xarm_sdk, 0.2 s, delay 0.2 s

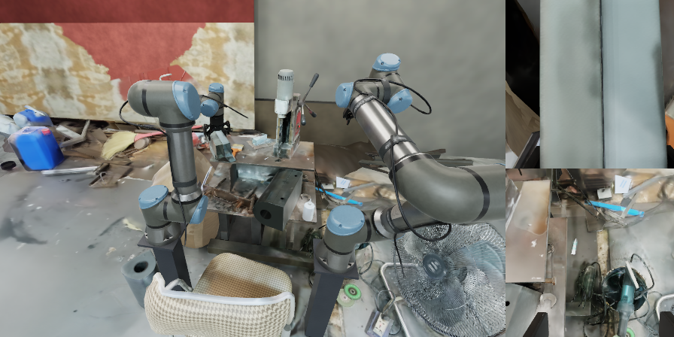R 379 -429 479, 47 0 -88, -3 -100 -1, 88. L 551 269 265, 17 10 -98, 50 -86 0, 88. Camera -676 -146 906, 82 14 -55, 17 -99 0
right.set_servo_cartesian([378.6, -428.8, 479.2, -179.3, -27.9, -1.9])
right.set_gripper_position(849)
left.set_servo_cartesian([551.3, 269.1, 265.2, -179.8, -11.7, 30.1])
left.set_gripper_position(850)

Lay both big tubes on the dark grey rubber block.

left.set_servo_cartesian([551.4, 269.0, 265.3, -179.8, -11.7, 30.2])
left.set_gripper_position(462)
